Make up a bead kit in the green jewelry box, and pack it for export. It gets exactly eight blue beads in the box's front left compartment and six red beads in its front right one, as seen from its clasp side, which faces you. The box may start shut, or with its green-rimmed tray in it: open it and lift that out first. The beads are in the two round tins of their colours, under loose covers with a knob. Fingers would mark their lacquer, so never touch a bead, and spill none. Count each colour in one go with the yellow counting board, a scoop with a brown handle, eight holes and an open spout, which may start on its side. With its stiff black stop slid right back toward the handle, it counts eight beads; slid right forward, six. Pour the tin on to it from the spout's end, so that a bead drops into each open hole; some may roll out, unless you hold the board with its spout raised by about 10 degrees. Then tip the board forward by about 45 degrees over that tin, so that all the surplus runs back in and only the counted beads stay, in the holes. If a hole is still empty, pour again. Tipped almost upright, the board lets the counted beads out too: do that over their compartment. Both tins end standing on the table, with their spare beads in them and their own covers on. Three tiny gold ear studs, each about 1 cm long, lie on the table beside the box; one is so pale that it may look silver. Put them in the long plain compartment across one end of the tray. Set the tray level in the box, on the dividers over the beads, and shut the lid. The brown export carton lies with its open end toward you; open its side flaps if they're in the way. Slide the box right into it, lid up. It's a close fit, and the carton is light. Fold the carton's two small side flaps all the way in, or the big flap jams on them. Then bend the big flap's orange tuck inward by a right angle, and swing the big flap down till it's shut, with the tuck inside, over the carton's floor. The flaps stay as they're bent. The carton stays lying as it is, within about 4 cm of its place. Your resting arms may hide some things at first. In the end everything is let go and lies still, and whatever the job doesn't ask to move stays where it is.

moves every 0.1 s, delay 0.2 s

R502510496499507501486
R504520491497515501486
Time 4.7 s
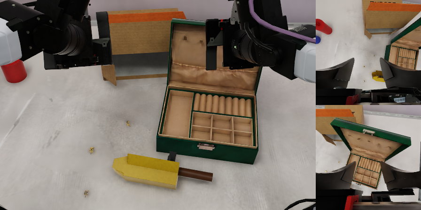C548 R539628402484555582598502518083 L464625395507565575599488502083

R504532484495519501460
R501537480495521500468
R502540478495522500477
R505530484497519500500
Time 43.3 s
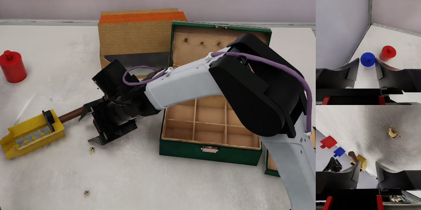C548 R457669385448577538545562435049 L381650417463524590593500538050

R487480508506499509500 L500502500
R491486506504500507500 L500502499
R494490504503500505500 L499502499
R497493503502500503500 L500502499
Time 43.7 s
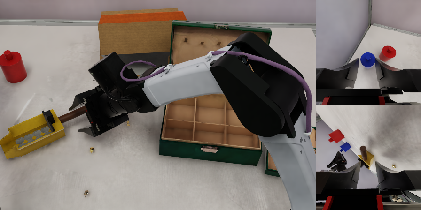C548 R453664387442570541540569440049 L381650417463524590593500538050

R500497502 L500502499
hold
R502500500
R503501500 L500502500
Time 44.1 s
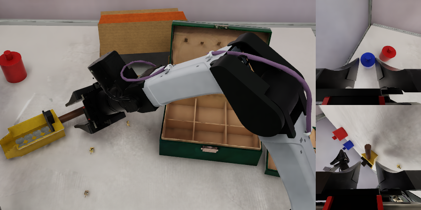C548 R452662388440567543538571441049 L381650417463524590593500538050

R503502500
R503502500
R503501500
R503502499
R502501499
R502502499
R502501499
R496500503500501502495 L498498505502500500500
R489498506501502504495 L496494511505499501500
R483503508502502505489 L494499517505499501500
R478508511502502505492 L494504521504499501500
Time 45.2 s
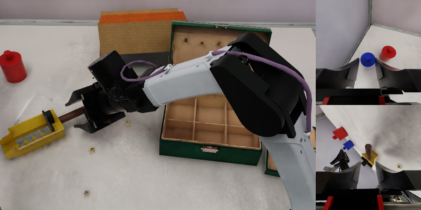C548 R451662388439567543538572442045 L381649417463523590593500538050

R479509511501502505495 L494507516503499501500
R481512509500502503500 L496508511
R485509507500501502500 L498506508502500501500
R485506507 L499505508
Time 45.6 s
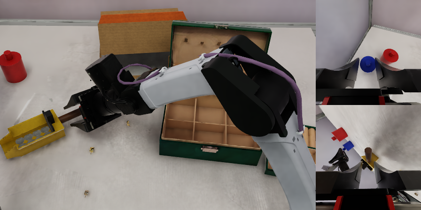C548 R449665390439567543538572442038 L379652421463522590592500538050

R486506507500501501500 L499506507
R487508506 L500506505501500500500
R487508506 L500507504
R489508504 L500505503
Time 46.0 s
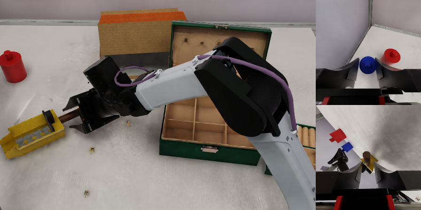C548 R447667391439567543538572442038 L379654423463522590592500538050

R491507503 L501506502499500499500
R491505503 L502507500498500499500
R491503503 L502506500
R491502503 L502506500
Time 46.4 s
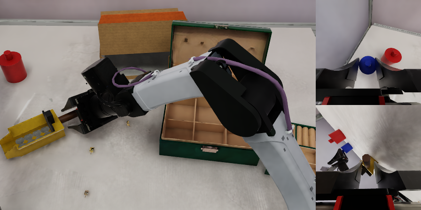C548 R447669392439567543538572442038 L379655423463522590592500538050

R491503503 L502506500
R492504503 L502506500
R493504502 L501506500
R497503500 L500505499
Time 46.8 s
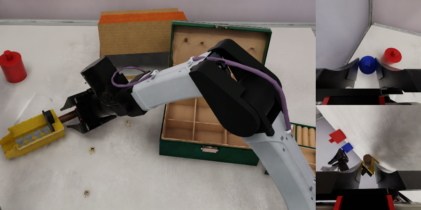C548 R445669392439566543538572442038 L379655423463522590592500538050

L499504499
R499497502 L499503499
R500497503
R500497503
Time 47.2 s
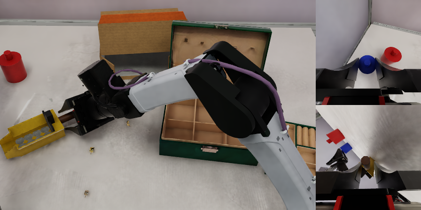C548 R444670392439567542538572441038 L379656423463523590593500538050

R500498502
R501499502
hold
hold
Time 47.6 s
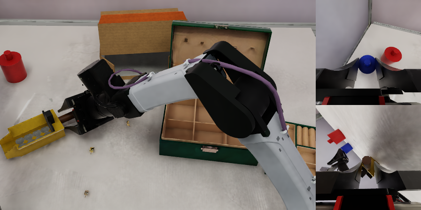C548 R444670392439567543537572441038 L379656423463524590592500538050

R500499501500500500470 L500501500500500500460
R500499501500500500470 L500500500500500500460
R500499501500500500478 L500501500499500500471
R500499500500500500491 L500501500499500500491
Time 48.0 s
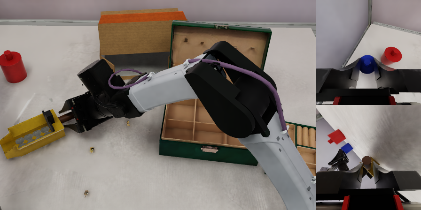C548 R444670392439567543537572441018 L379656423463523590592499538019

R500499501500500500491 L500501500499501500491
R500499501500500500491 L500500500499500500491
hold
hold
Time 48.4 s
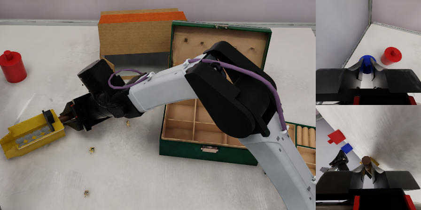C548 R444670392439567543537572441018 L379656423463524590592499538019

hold
hold
hold
R502495498499500499490 L501501498498500499490
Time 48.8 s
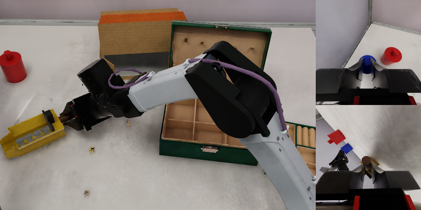C548 R444670392439567543537572441018 L379656423463524590592499538019

R504492496498500497490 L501501497495500498490
R505482495497500496490 L501493498495500498490
R506472495498500497490 L500485499495500498490
R505464491498497498490 L500477501
R504455487498494500490 L498468504501500500490
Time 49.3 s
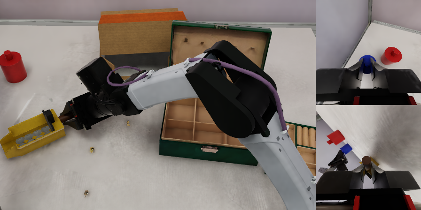C548 R445670392441569542539570440018 L379656423463528589592500538019

R504444480501490505490 L498466506504500501490
R504434474503487510490 L497468506506500502490
R503430471505486514490 L498473505506500502490
R513440466503484513490 L498476505507500503490
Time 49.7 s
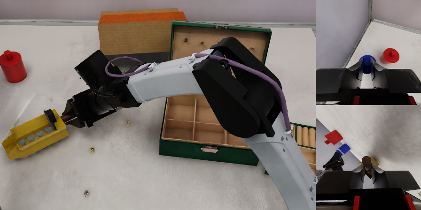C548 R447663389442572538543567439018 L379652423464532588592500538019

R520453464502483512490 L498476506508501503490
R527464461500482510490 L498473507510500504490
R521471468500485508490 L498473507510500504490
R525471474500486508490 L499473508510501504490
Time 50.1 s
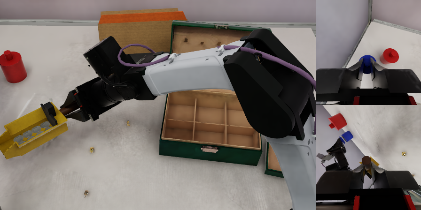C548 R452652380434568531546570445018 L379652423464533587592500538019

R530471477500486508490 L497473507510500504490
R540475473498485507490 L497473507510500503490
R534477476499487507490 L498474507510500503490
R535478477498486507490 L498474507509500503490
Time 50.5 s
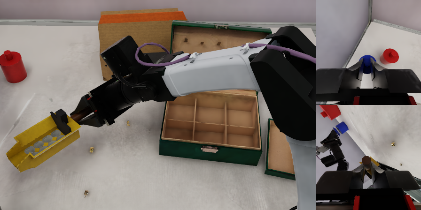C548 R459649375430567524549570447018 L379652423464533587592500538019

R538483476497485507490 L498475506509501503490
R546488475496483506490 L498478505508500503490
R541491477496486505490 L499484504506500502490
R541491478496485505490 L503491501504499501490
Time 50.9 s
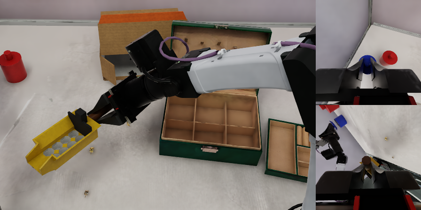C548 R471645372426565516551571451018 L379647424463527589592500538019

R542492477496484505490 L504496498502497499490
R548494477495483505490 L506497495502494498490
R542495479495485505490 L506500494502495498490
R542497479494486504490 L513506491500495498490
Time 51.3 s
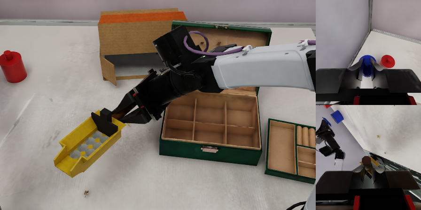C548 R483644371424564509554571454018 L379642425462521590592499540019

R542499478493485504490 L520513487498496497490
R548501478491485503490 L527519484496496497490
R539500479492487504490 L521517486496497497490
R532499482493490504490 L524517485496496497490
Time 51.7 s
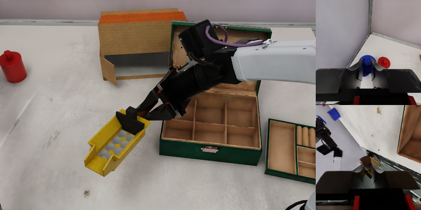C548 R493644372423564504556570456018 L383640425460517590591497541019

R525496485493491506490 L529518483496496497490
R519495486494493506490 L527521482495496497490
R512494492495497505490 L533519484497498498490
R503494495497500504490 L532517485499497498490
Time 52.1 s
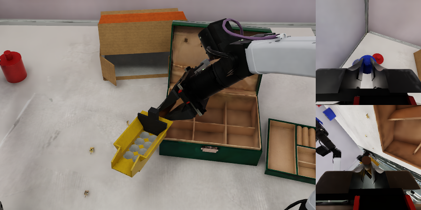C548 R503646374424565499559568457018 L394640423460518590591496541019

R498494492497499504490 L522518486498496498490
R498494492497499504490 L521524489498498499490
R498494492497498504490 L516530491
R498494492497499504490 L510541492497500500490
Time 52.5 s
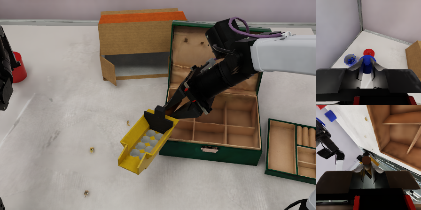C548 R505646375424565500559568456018 L404640421461516591592495540019

R498494492497499504490 L508553494495502501490
R499494492497499504490 L504562494493502501490
R499494492497499504490 L502559493493502501490
R499495492497498504490 L502545494495502501490
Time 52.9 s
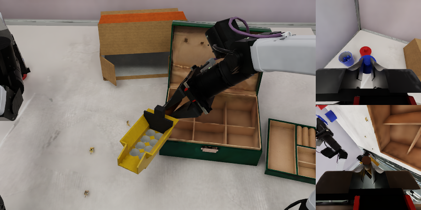C548 R504646375424565500558568456018 L407647421462514591592494539019

R499495491497498504490 L501537493496502501490
R500497492498498503490 L501533493496502501490
R500498494 L501533492494501501490
R500499497 L501536491492501501490
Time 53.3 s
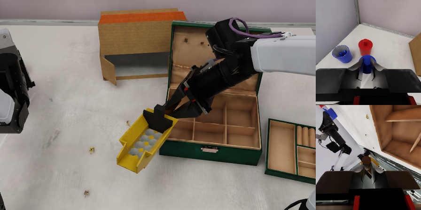C548 R504645373422563498557569455018 L408657421462514592592494539019

L501534491492501501490
L501534490492501501490
L500532490492501501490
L500531489491501501490
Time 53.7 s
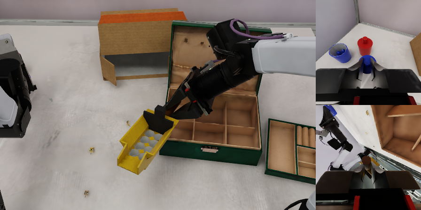C548 R504644372421562497556570455018 L408660422462514592592494539019

L500530489491501501490
L501532487489501501490
L501535486487501501490
L501533486487501501490
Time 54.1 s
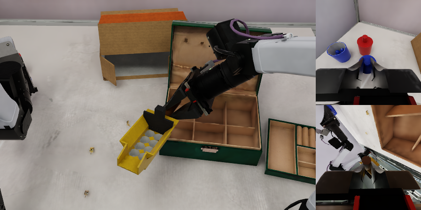C548 R504644372421562497556570455018 L408662422462514592592494539019

L500532486487501501490
L500532486487501501490
L500531486488501501490
L500530487488501501490
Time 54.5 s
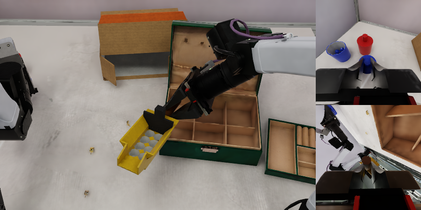C548 R504644372421562497556570455018 L408662422462515591592494539019

L501530487489501501490
L500528488489501501521
L500523490491501501521
L500513495495501501519
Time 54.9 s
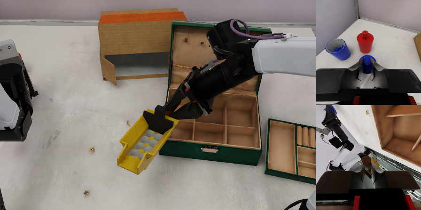C548 R504644372421562497556570455018 L408667420463520591592497539020

L500504498
hold
hold
hold
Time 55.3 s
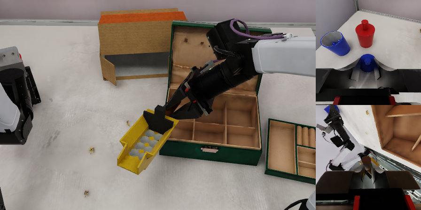C548 R504644372421562497556570455018 L408670418464524590593499538039

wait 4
L499501498497499500500
L499502496494499500500
L500495496494500500500
L501487497494501500500
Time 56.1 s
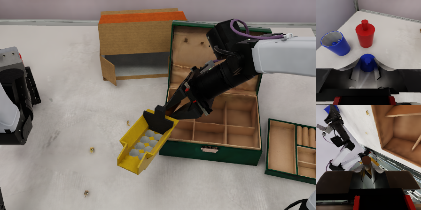C548 R504644372421562497556570455018 L408670418464524590593499538039

L504481497494505501500
L507475498496508502500
L503472486499513501516
L499474474502517501516
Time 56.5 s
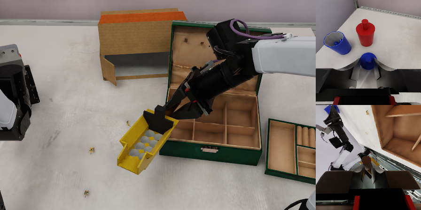C548 R504644372421562497556570455018 L409668416465529589593502536039

L497481472502516500512
L492478477506518502515
L491471484510520503514
L480478488510521504521
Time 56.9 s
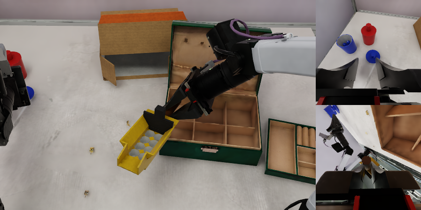C548 R504644372422562497556569455018 L405661408475528593597502525058

L475481494510521505512
L476490505509522505511
L480499510506521504500
L483499516506519504500
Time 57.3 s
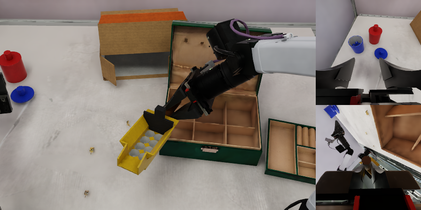C548 R504644372422562497556569455018 L393660402485524596599502515080

L490489517507515505500
L492487516507510504500
L493489513505506503500
L489494512503503501500
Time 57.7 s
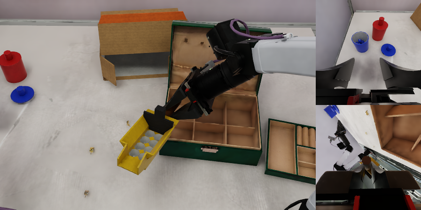C548 R504644372422562497556569455018 L388665403495525597600501504081

L487496511
L488495511502501500500
L490496510
L491496509502501500500
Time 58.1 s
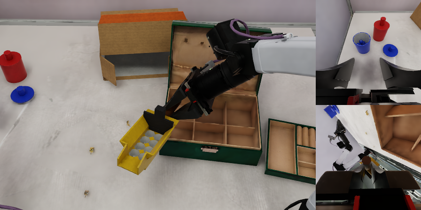C548 R504644372422562497556569455018 L385667404497525597600501503081

L491497508501500499500
L491497508
L492494509
L494494508
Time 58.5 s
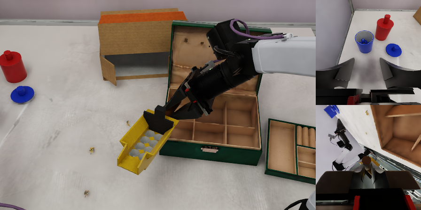C548 R504644372422562497556569455018 L383668405497526597600500504081

L497492507
L498491507
L498491507
L498491507
